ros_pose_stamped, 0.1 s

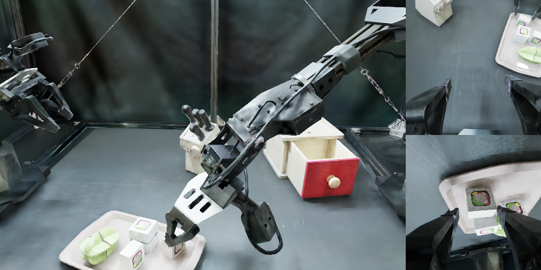R -140 33 44, 9 43 -90, -90 42 10, 46. L 16 291 182, 6 -76 -65, -100 -9 1, 69. Camera -583 -35 416, 92 6 -40, 7 -100 0
right_pose: {position: {x: -0.1399, y: 0.0331, z: 0.0443}, orientation: {x: -0.517, y: 0.826, z: 0.160, w: 0.156}}
right_gripper: {position: 0.0455}
left_pose: {position: {x: 0.0161, y: 0.2911, z: 0.1816}, orientation: {x: 0.673, y: -0.610, z: 0.305, w: 0.287}}
left_gripper: {position: 0.0690}

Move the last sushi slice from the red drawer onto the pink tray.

right_pose: {position: {x: -0.1392, y: 0.0326, z: 0.0459}, orientation: {x: -0.516, y: 0.828, z: 0.156, w: 0.157}}
right_gripper: {position: 0.0463}
left_pose: {position: {x: 0.0162, y: 0.2912, z: 0.1814}, orientation: {x: 0.673, y: -0.610, z: 0.305, w: 0.287}}
